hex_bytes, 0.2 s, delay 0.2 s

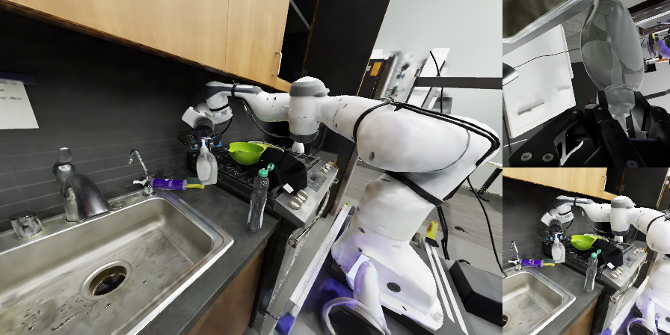R -146 174 542, 26 31 -91, 96 -21 20, 31. Camera 382, 5 38 92, 99 -13 0

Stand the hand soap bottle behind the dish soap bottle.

8348929545458C5663FF0
